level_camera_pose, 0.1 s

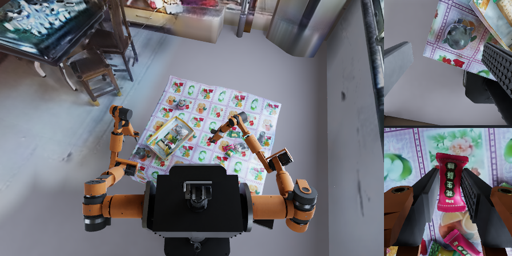R 111 1345 668, -28 95 14, 46 0 89, 24. L -402 1208 599, -1 100 -2, 100 1 0, 72. Camera 1418, -2 87 49, 100 2 0
R528836417472595514546500589024 L399802400499600498600501500072

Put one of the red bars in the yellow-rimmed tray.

R518837418469594517547499588021
